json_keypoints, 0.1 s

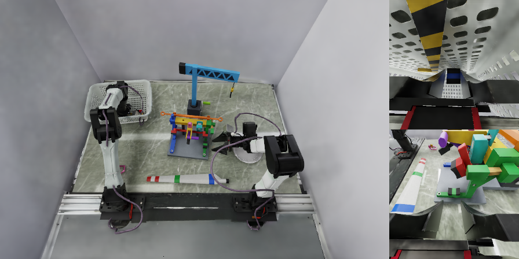R 278 -125 64, 8 98 -18, 100 -8 -1, 48. L 496 451 18, 1 36 -93, -100 8 1, 41. Camera -150 -2 952, 50 -2 -86, 0 -100 2
{"right": {"points": [268.0, -242.3, 84.8, 244.1, -121.8, 64.0, 311.3, -127.4, 63.5]}, "left": {"points": [494.3, 407.8, 130.0, 465.7, 453.1, 18.4, 526.5, 448.3, 17.5]}}

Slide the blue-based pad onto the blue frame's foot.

{"right": {"points": [268.0, -242.3, 84.8, 243.6, -121.8, 64.0, 311.7, -127.4, 63.4]}, "left": {"points": [494.8, 407.7, 143.3, 488.8, 451.4, 31.3, 508.7, 449.7, 31.3]}}
